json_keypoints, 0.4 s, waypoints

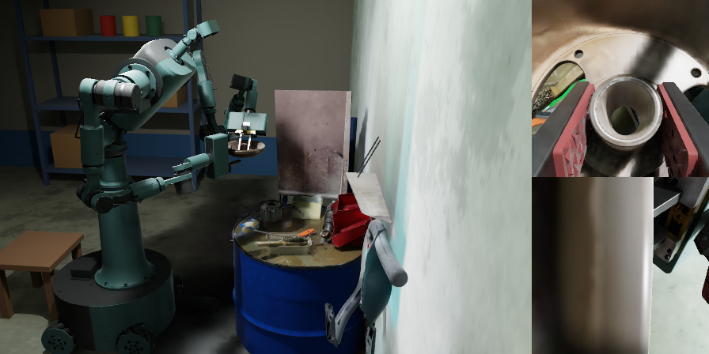R 289 10 383, 57 82 0, -1 1 100, 85. L 310 45 379, -5 -66 -75, -100 6 1, 25. Camera 580 -1714 910, -10 93 -34, 99 10 0
{"right": {"points": [221.1, -88.5, 383.3, 289.5, 9.8, 330.2, 288.8, 10.8, 435.5]}, "left": {"points": [316.0, 124.2, 469.2, 287.7, 46.8, 379.1, 332.1, 44.0, 378.6]}}

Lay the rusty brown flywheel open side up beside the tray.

{"right": {"points": [203.6, -114.1, 382.8, 273.0, -16.2, 329.9, 270.5, -14.5, 435.8]}, "left": {"points": [316.2, 123.3, 471.9, 300.9, 44.0, 382.6, 320.8, 42.8, 382.6]}}
